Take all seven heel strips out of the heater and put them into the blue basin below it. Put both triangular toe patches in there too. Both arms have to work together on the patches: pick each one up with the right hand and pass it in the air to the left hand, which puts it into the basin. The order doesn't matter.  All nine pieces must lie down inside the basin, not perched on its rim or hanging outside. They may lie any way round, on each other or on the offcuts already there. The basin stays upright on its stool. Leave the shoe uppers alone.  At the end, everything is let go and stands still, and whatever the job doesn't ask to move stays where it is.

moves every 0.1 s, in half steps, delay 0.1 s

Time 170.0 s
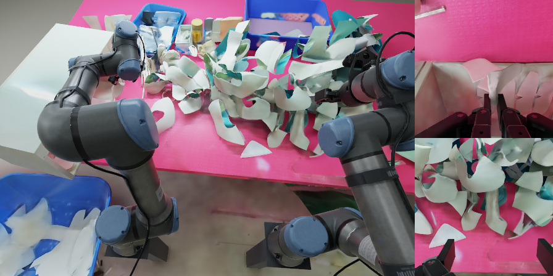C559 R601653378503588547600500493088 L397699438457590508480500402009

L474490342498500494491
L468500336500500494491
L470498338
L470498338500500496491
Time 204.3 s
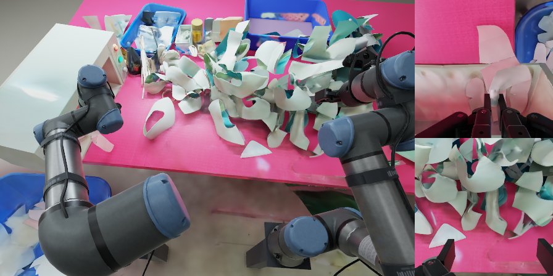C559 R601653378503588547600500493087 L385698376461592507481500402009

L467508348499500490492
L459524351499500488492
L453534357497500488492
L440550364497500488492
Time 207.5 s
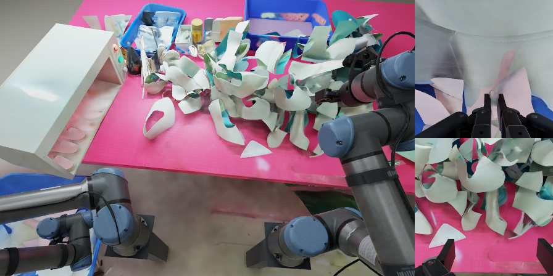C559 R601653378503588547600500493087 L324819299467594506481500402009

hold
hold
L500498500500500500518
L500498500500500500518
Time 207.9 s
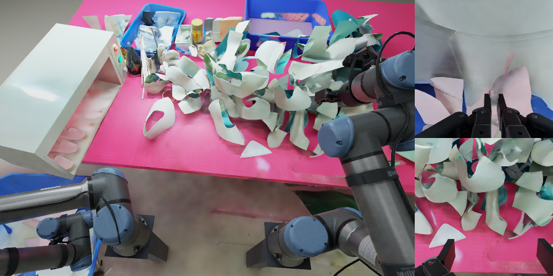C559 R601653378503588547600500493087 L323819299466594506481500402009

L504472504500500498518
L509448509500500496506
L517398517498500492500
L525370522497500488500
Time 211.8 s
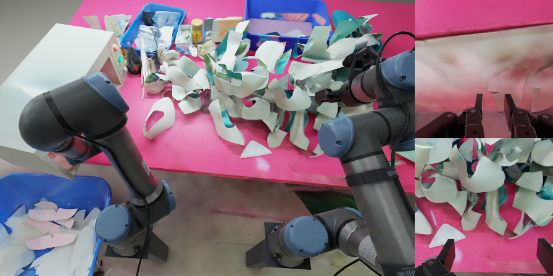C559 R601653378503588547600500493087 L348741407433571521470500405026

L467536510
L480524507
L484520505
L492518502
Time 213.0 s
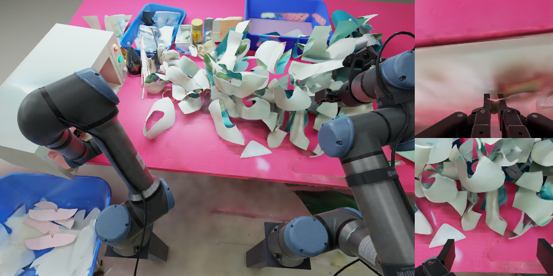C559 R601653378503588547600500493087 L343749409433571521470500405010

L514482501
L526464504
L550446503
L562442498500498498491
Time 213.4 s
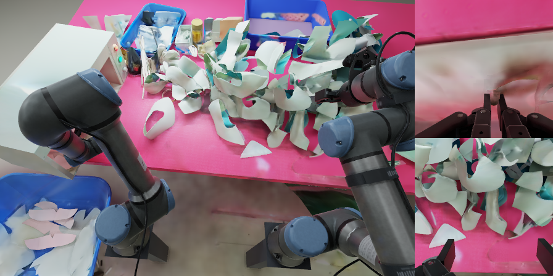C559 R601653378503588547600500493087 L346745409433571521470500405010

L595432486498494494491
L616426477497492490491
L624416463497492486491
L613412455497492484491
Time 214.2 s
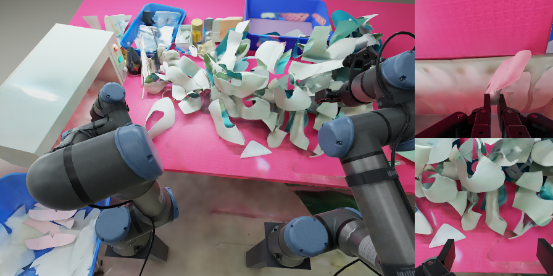C559 R601653378503588547600500493087 L380715394445583513477499403010

L523404385496494474491
L515422379495496476491
L494458365495496480491
L483482357495498482491
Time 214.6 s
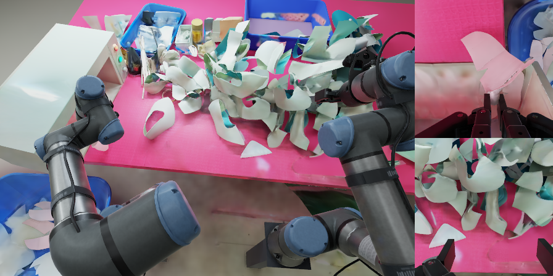C559 R601653378503588547600500493087 L384698371460591508481500402010

L463512351497500484491
L455528355499500486491
L442548362499500488491
L436558368497500488491
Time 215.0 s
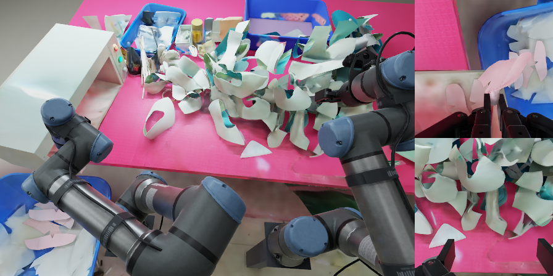C559 R601653378503588547600500493087 L376702344469595506481500402010

L425570387497500490491
L416576403498500492491
L404584428
L397588442
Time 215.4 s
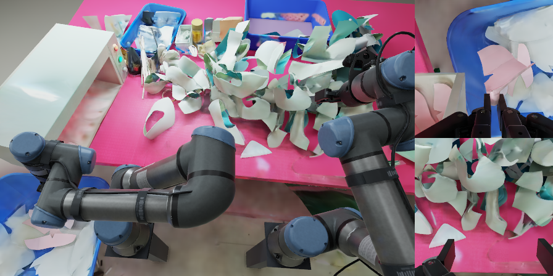C559 R601653378503588547600500493087 L363714327473596505481500402010

L388594465
L383598475500500502491
L379602487
L378602489502500504491
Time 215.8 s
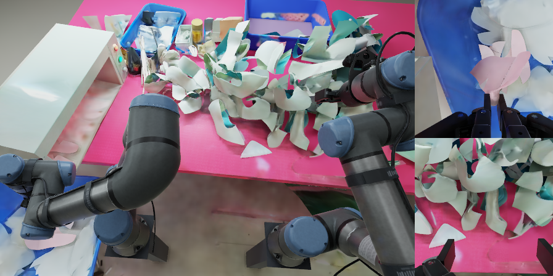C559 R601653378503588547600500493087 L342730320473596505481499402010

L376602492502500504491
L374602492502500506491
L378602493502500506491
L384604493502500506491
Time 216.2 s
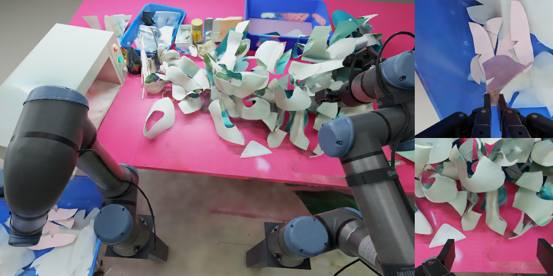C559 R601653378503588547600500493087 L317751318469595506481500402009

L416608495
L440612494502500504491
L480612497
L498612496
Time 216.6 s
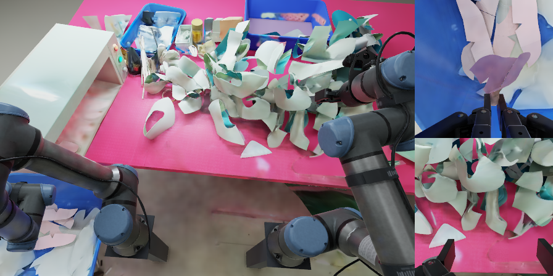C559 R601653378503588547600500493087 L305769317467594506481500402009

L530614498
L546620499
L560622500
L558622500
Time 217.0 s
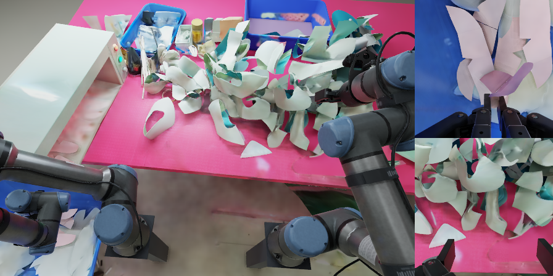C559 R601653378503588547600500493087 L311792317466594507481500402009

L560622500
L558622500
L548598499
L536574500
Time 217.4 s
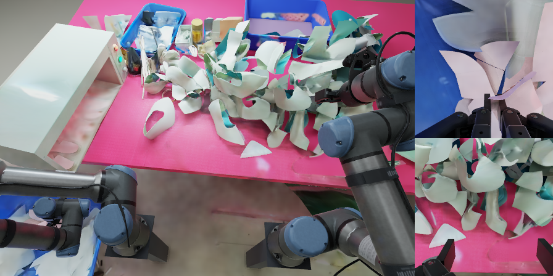C559 R601653378503588547600500493087 L320811317466594507481500402009

L518536499
L506516500
hold
hold
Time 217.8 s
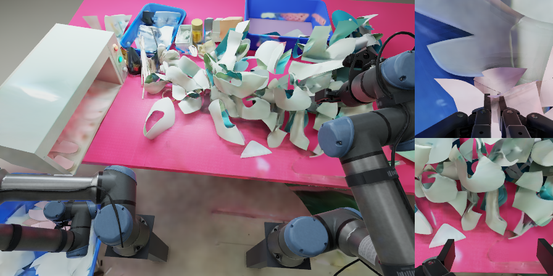C559 R601653378503588547600500493087 L324818317467594507481500402009

hold
L498498500500500500517
L500498500500500500517
L504474494498500498517
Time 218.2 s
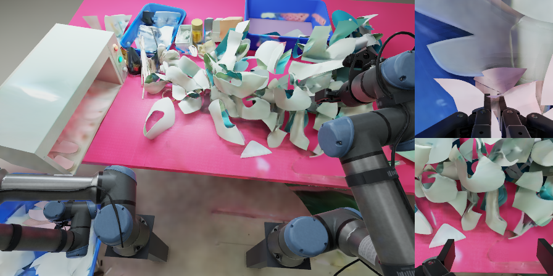C559 R601653378503588547600500493087 L324818317467594507481500402014

L509450489498500496507
L517402477498500492500
L522374469499500490500
L532352472499500490500
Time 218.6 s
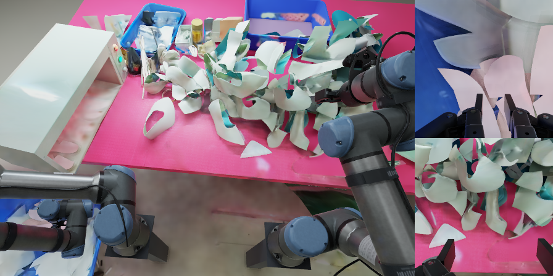C559 R601653378503588547600500493087 L326807314470595506481500402026

L535352478497500490500
L547356491498500494500
L552358499
L565368514
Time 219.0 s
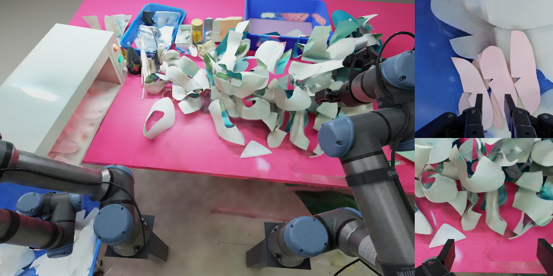C559 R601653378503588547600500493087 L333780311475597505481500402026

L571370522
L582378537500500506500
L589382546501500510500
L595388558501500512500
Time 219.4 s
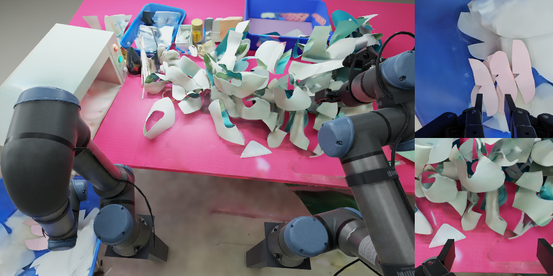C559 R601653378503588547600500493087 L346757316473596505481500402026

L596388562503500512500
L590400572503500516500
L583410577503500518500
L566436598505500524500
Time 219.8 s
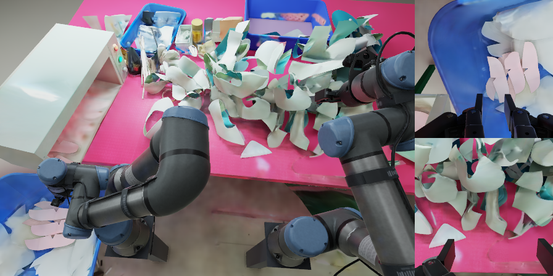C559 R601653378503588547600500493087 L363738328465593507481500402026

L555452612504500528500
L526484634508502535500
L505502645508502535500
L469516646508506531500
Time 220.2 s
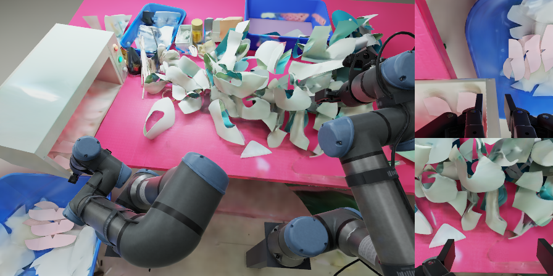C559 R601653378503588547600500493087 L371730353445583512480500402026

L449514641504510526500
L424514630503514520500
L418514625503516518500
L428512594503512512500
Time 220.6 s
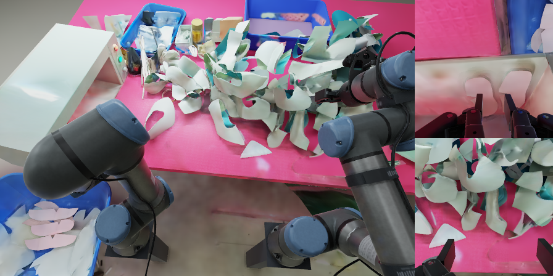C559 R601653378503588547600500493087 L361732375435574518474500403026

L448510569502510508500
L476504531
L489502513
hold
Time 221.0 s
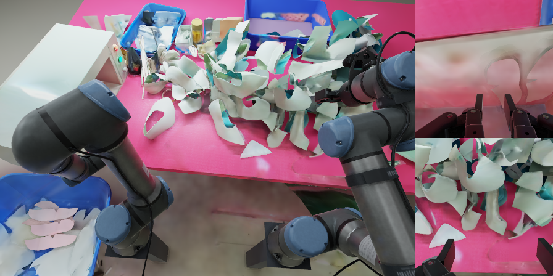C559 R601653378503588547600500493087 L353733386433571522469500405026

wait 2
L488520503
L475536509
L461554512
L457558513
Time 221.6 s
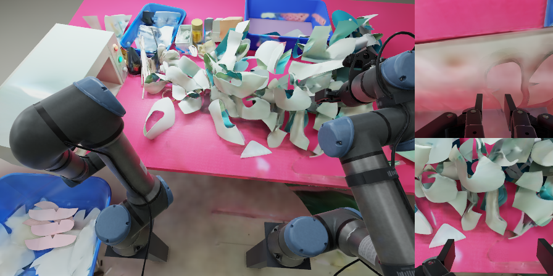C559 R601653378503588547600500493087 L350737387433571522469500405026

L461552512
L467538510
L480524507
L484522505
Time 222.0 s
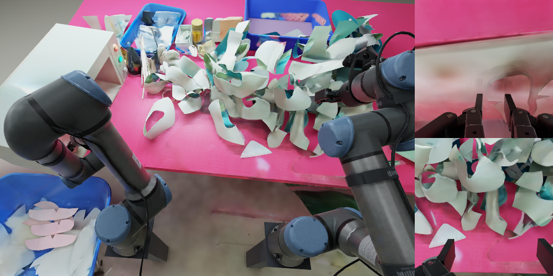C559 R601653378503588547600500493087 L343746389433571522469500405026

L492518504
L496514502
L500508500500500500474
L500504500500500500474
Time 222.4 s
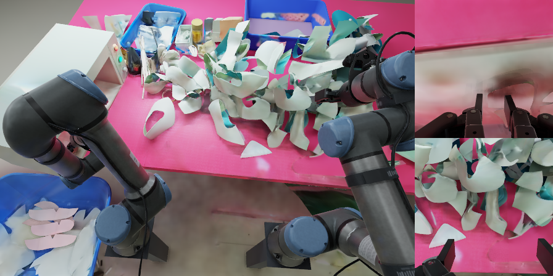C559 R601653378503588547600500493087 L342748390433571522469500405025

L500502500500500500476
L500502500500500500491
L500502500500500500491
L500500500500500500491
hold
L512482503
L526464504
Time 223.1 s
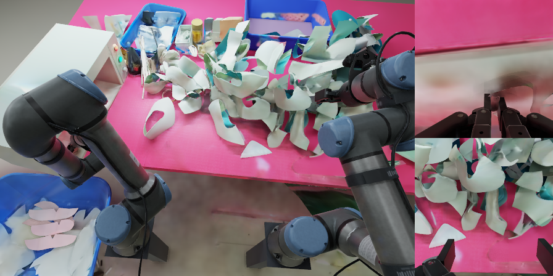C559 R601653378503588547600500493087 L342749390433571522469499405009

L548446501
L560442498500498498491
L591430488498494494491
L613424479497492490491
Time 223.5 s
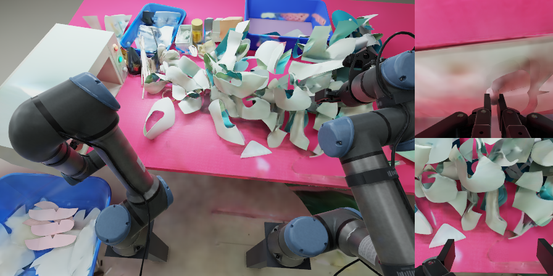C559 R601653378503588547600500493087 L351740390434572521469500405009

L619412461497490486491
L605408450497490484492
L582396431495490480492
L569392420493492478492
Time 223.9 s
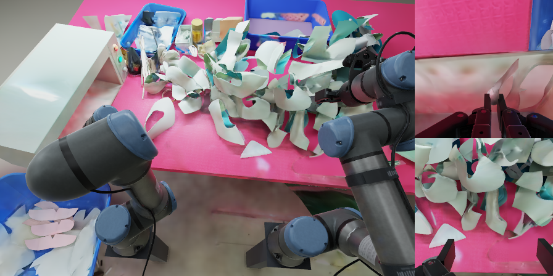C559 R601653378503588547600500493087 L371724383440578515475500403009

L546394409496494474492
L534402402496494474492
L509432390496494474492
L495454385495494476492
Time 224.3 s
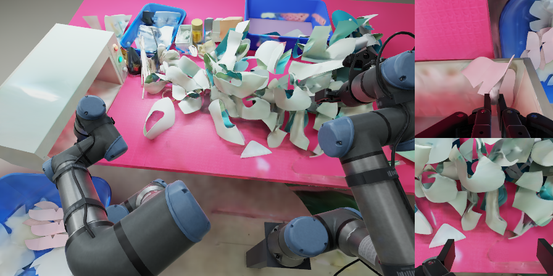C559 R601653378503588547600500493087 L379706366453588510479500402009

L471498376495496478492
L460518373495500480492
L442546372495500482492
L433554376497500482492
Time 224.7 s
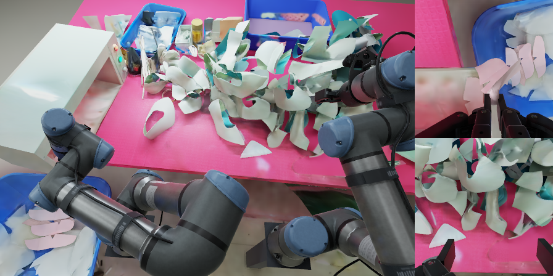C559 R601653378503588547600500493087 L374705344465594507481500402009

L421568389497500486492
L414572401499500490492
L405580420
L398584430
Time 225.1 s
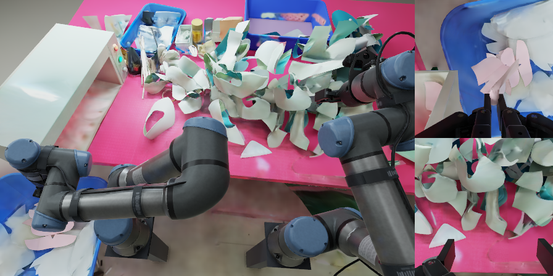C559 R601653378503588547600500493087 L359717324473596505481500402009

L389592445
L383594453500500502492
L380598459
L380598461502500504492
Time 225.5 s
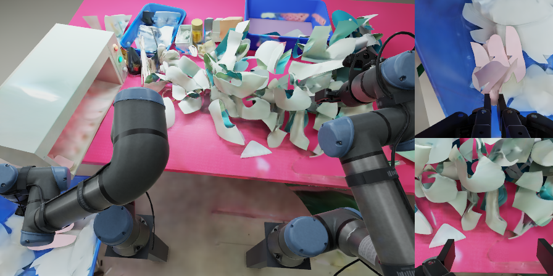C559 R601653378503588547600500493087 L336735313472596505481499402009

L378596461502500504492
L378594461502500506492
L384596461
L390598461502500506492
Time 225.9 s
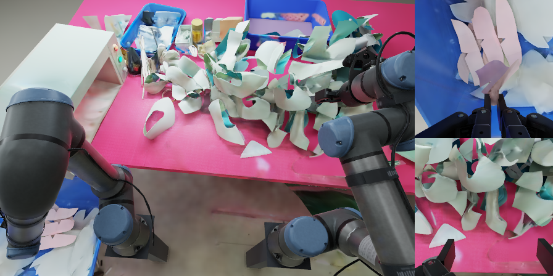C559 R601653378503588547600500493087 L316750306470595506481500402009

L418604465
L442606468
L481608475
L501608476500500502492
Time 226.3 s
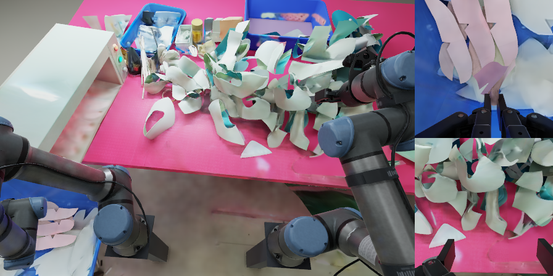C559 R601653378503588547600500493087 L302769300467594506481500402009

L531614480
L545618481
L557620481
L561620482
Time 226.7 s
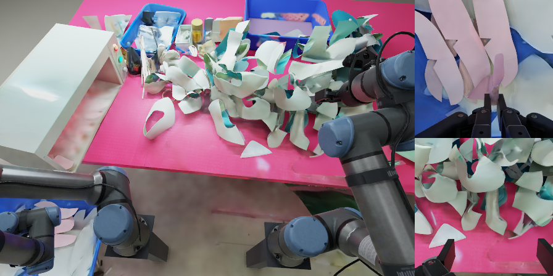C559 R601653378503588547600500493087 L307789296466594506481499402009

L561618484
L561618484
L549594487
L537574490
